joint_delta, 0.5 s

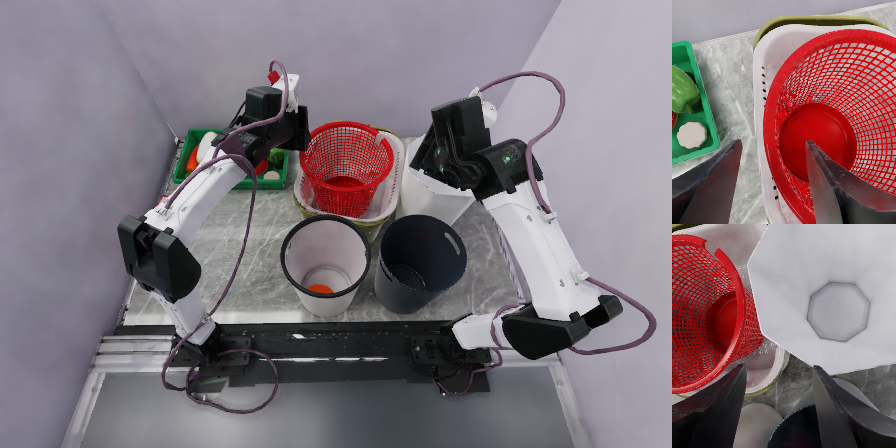R joints 24 80 102 -66 28 40, 325 -217 366, 78 -15 -60, -35 -91 -22, 55. L joints -26 103 101 -25 -2 -9, 476 83 306, 82 -35 -45, -32 -94 14, 53. Camera -124 6 864, 51 -2 -86, -1 -100 2

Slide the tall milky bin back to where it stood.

R314527564465319290500 L500500500500500500501
